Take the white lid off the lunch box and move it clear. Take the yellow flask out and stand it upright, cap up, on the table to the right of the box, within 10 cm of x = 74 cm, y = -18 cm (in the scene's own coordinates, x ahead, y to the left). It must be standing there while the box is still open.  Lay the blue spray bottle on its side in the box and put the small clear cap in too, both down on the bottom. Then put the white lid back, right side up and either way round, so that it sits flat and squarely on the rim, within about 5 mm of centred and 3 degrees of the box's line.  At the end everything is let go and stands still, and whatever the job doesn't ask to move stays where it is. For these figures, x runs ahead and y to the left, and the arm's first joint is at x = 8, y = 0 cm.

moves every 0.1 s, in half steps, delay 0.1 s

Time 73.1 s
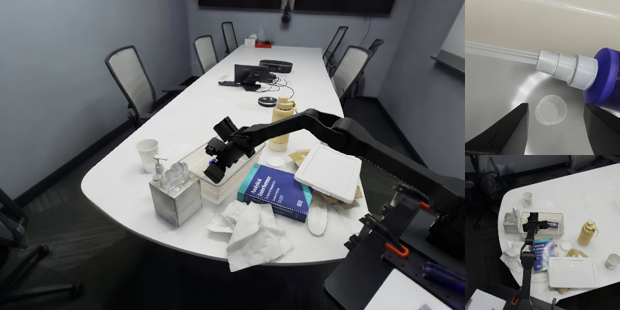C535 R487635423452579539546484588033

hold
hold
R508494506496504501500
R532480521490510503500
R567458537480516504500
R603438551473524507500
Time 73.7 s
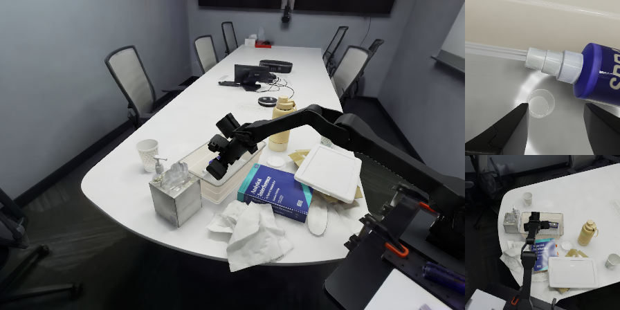C535 R491633425453580537550489586033

R631426548466530511500
R651420537462534512500
R658420520460536513500
R657422504461538515500
R646434489465536515500
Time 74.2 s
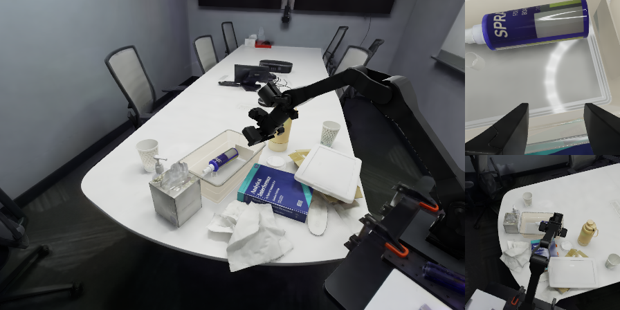C535 R526613435455585526572518567033

R621446478469530514500
R591458475476524512500
R553474483485514507500
R520490491494506502500
R503498497
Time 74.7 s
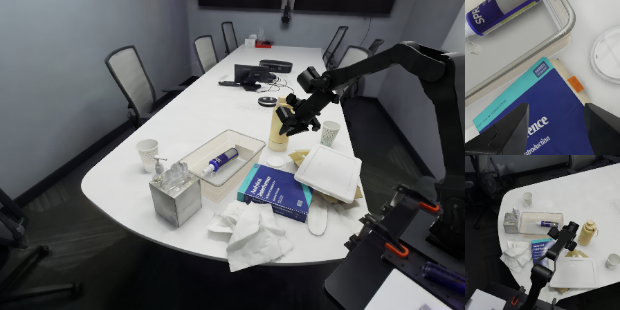C535 R549601431451585519582537544033

hold
hold
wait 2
R518508503496506499500
R565530506489520497500
R626558507477540495500
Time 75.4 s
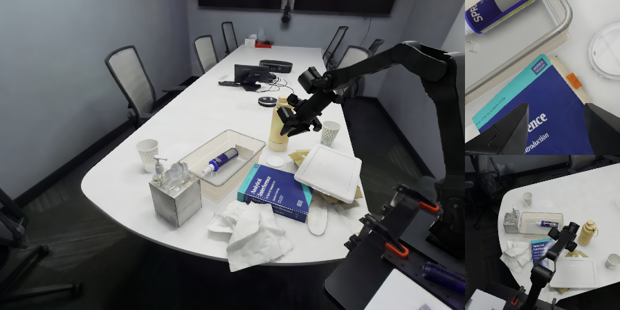C535 R552602430452586518583538541033

R675578494469558495500
R700588469463570495500
R702588441459574496500
R682580420460572498500
R649566410464564499500
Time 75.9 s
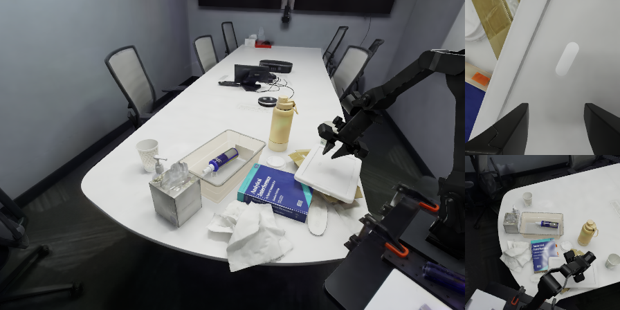C535 R596621423465593514591537481033

R605548416473552500500
R559526443484532501500
R522510478494512500500
hold
hold
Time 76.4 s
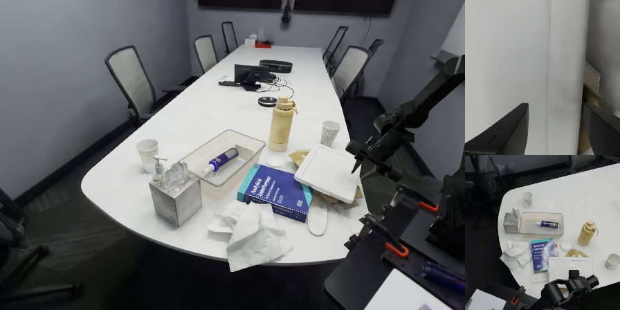C535 R615629409469595509579531448033

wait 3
R500512500500500500505
R500522500500500500505
R502526499
R503516501
R500514500
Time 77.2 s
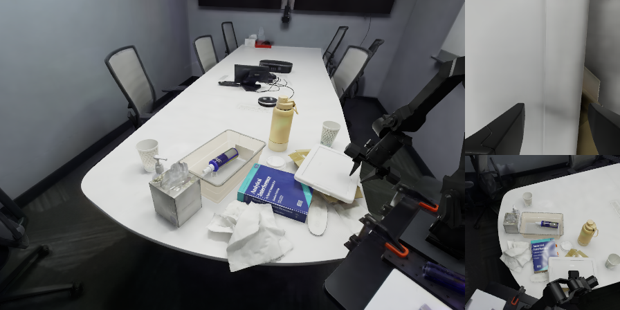C535 R615633409469595509580531448038

R497518499
R497516499
R498510501501500502495
R500508500501500502495
R499508498500500500495
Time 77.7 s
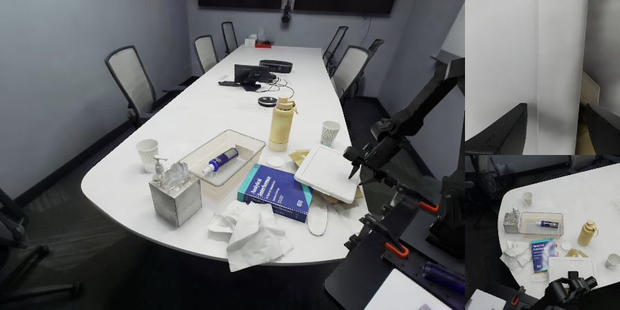C535 R615636409468594509580532448034

R499508498
R499510498499502498495
R499510498
R499510496500500500468
R498508501
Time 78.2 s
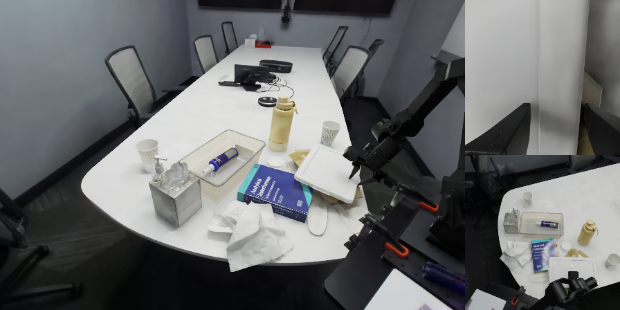C535 R614636409467594510579533448030

R501504496497500499472
R502502499501498496474
R501502496499498496475
R501502496499500498475
R499504496499500498476
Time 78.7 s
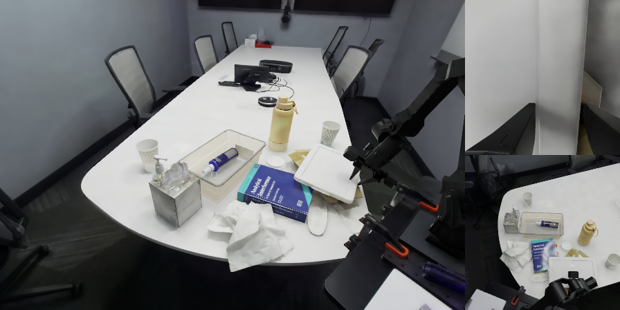C535 R615636409468594510579533448025

R499492496501500502490
R497480497
R497472499502500506477
R497468503502500506478
R497478503501500504478
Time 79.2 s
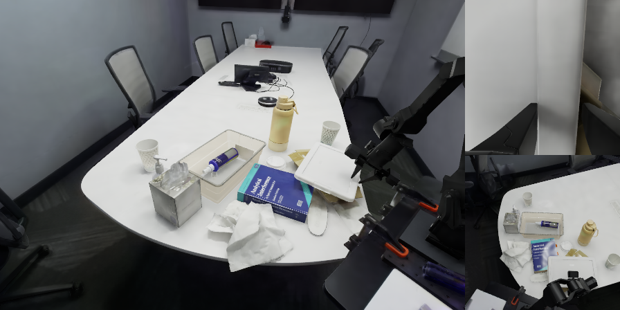C535 R614632408467594511578534448023

R499492503
hold
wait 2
R484490503503494501490
R450470501504480499490
R406446495505464496490
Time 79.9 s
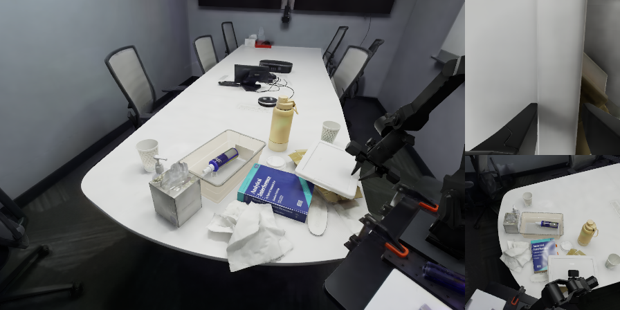C535 R612629409465593510580535451023

R376428481507452496490
R373424465507450496490
R395432460507458496490
R431454470505472496490
R472480486502488499490
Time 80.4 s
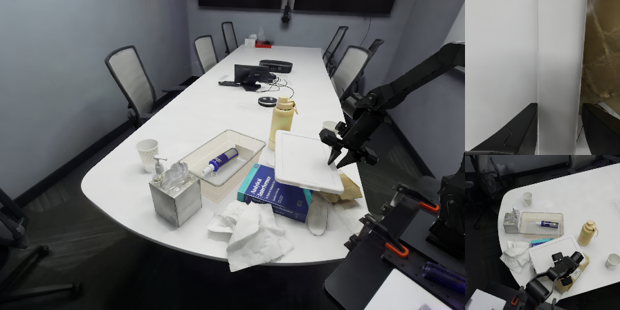C535 R585613403466594502593534485023

R495496497
hold
hold
hold
R495500504
R482500514499504498490
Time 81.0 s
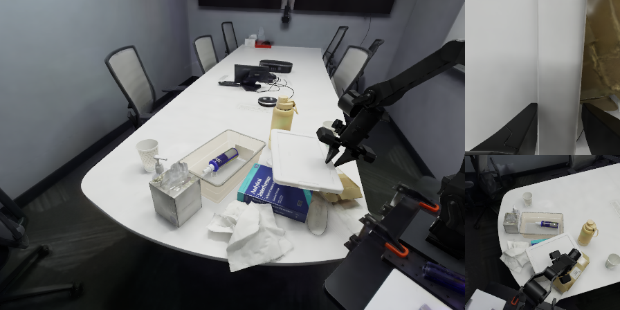C535 R584612402466594502593534488023

R461498527499510496490
R440496541498514494490
R418496545498518494490
R400498547500522494490
R384500544501524496490
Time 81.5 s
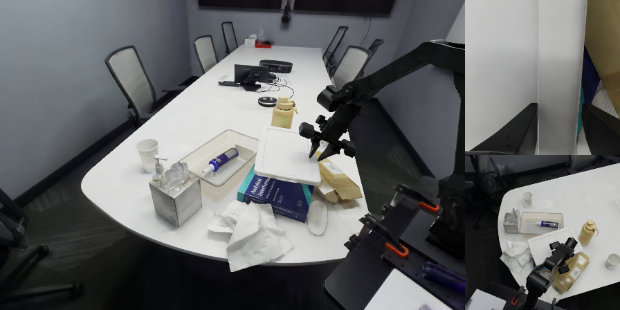C535 R569612410470595504593530478023

R371502536501524497490
R363504523502526499490
R358506510503526501490
R362508496503526501490
R371510485503524503490
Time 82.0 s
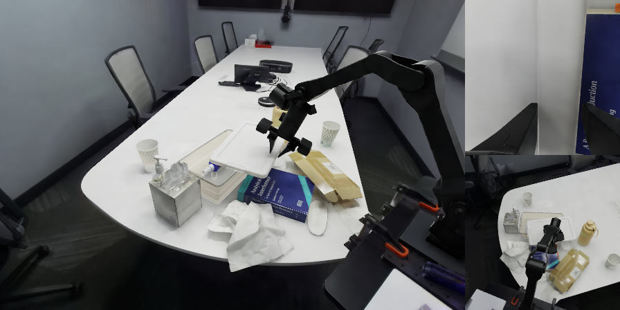C535 R536613416474596512587529460023

R384510479502522506490
R405508478502518506490
R431506480501514504490
R460504486501508502490
R486502496
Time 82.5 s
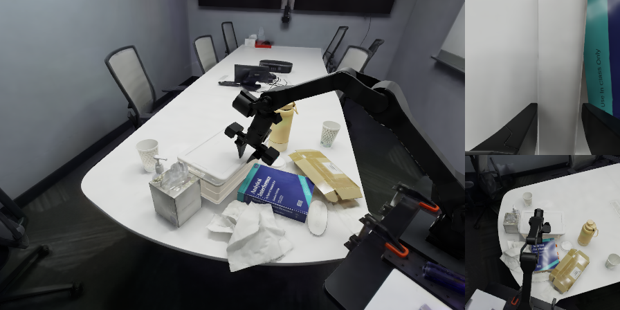C535 R512616411473595517579532448023

hold
hold
hold
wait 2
R499512498
R499522496502502499490
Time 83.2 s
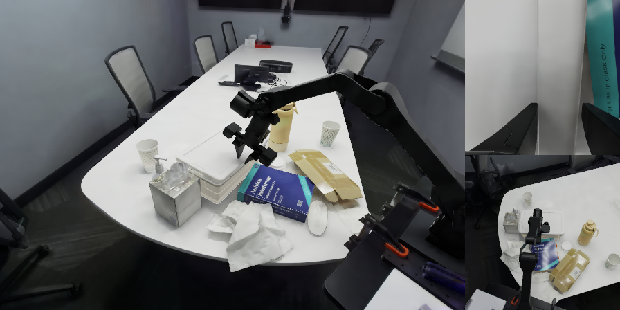C535 R511617411474595518578532447023

R499518498
R499516498
R500516500501500502490
R501512502
R498504501
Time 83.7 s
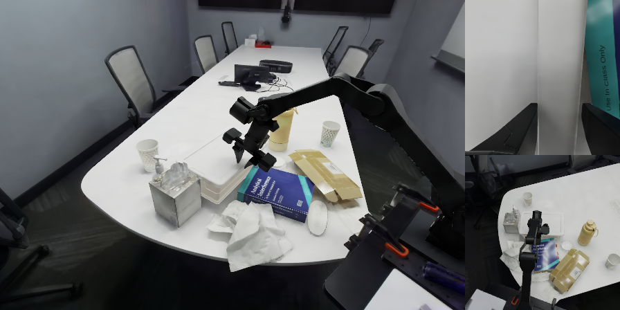C535 R511621410474595519578533447023

R495500504
R495500504
R495500504
R496502501499500496490
R498500501496500495490
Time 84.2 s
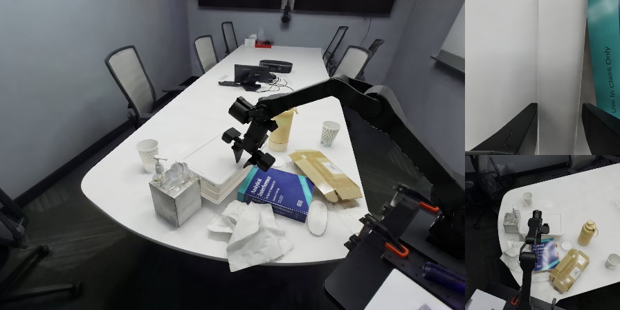C535 R510621411474595519578532446023

R500502500496500493490
R500502500496500493490
R500496500497500497514
R502492499499500498514
R500494500500500500513
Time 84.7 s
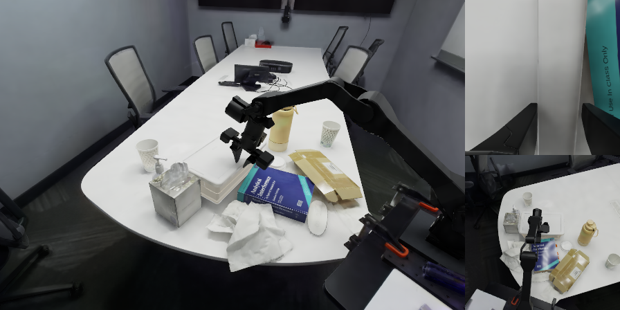C535 R510621411478596516579527446031

R497496499
R500486500
R502474499
R500468500
R500468500
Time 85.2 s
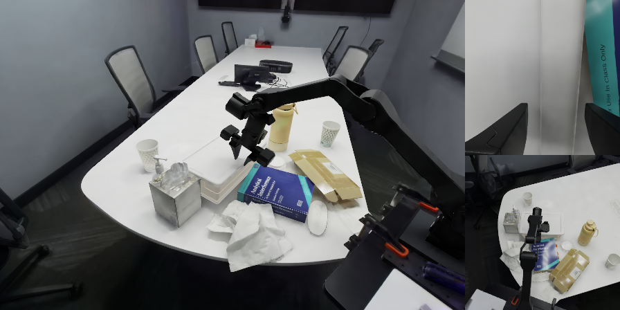C535 R510617411478596516579527446034

R500478500
R500490500
hold
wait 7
R507486496
R524452484
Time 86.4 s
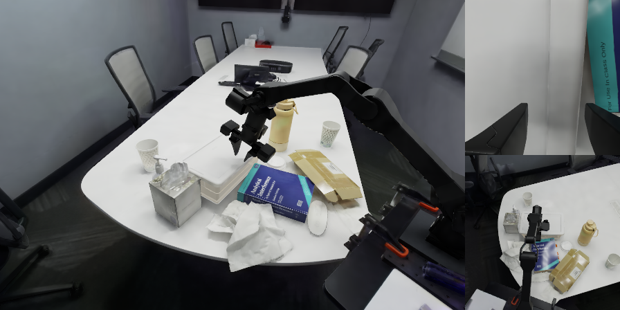C535 R510614411478596516579527446034

R540412468
R554396459
R557410456
R542440467
R518474486
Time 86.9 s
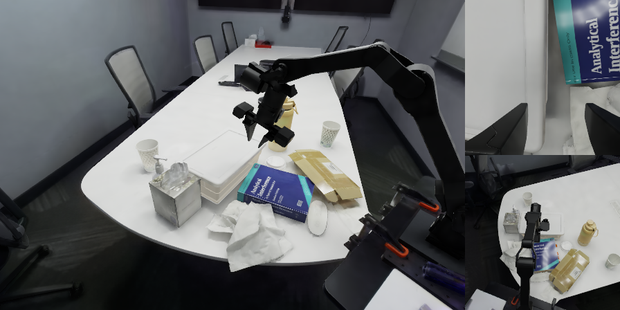C535 R520593403478596517579528446034

R503494497
hold
hold
hold
hold
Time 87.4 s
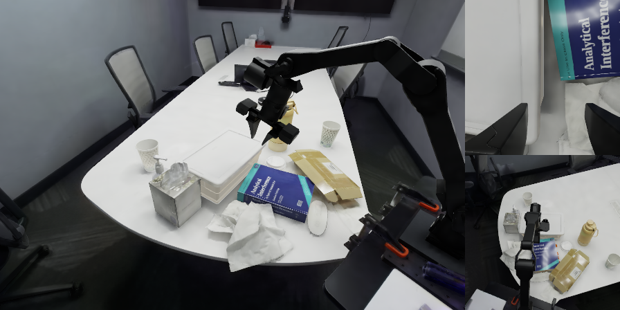C535 R522591402478596517579528446034

hold
hold
hold
hold
hold
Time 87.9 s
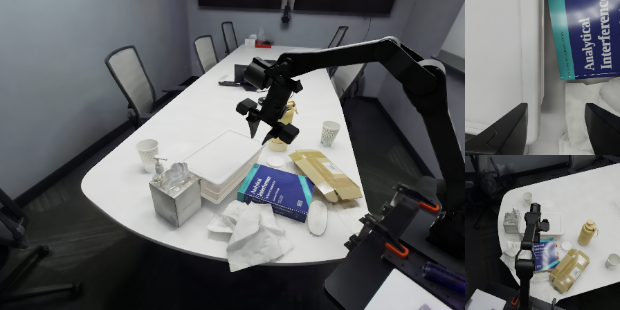C535 R522591402478596517579528446034

hold
hold
hold
hold
hold
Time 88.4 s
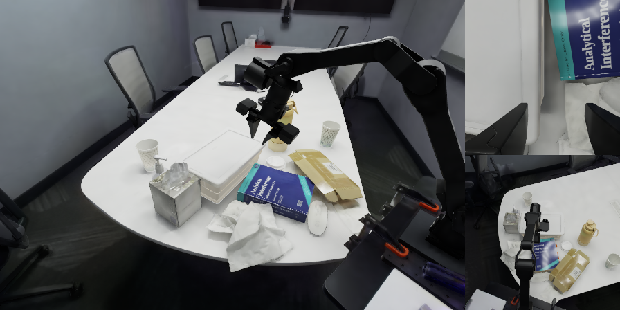C535 R522591402478596517579528446034

done
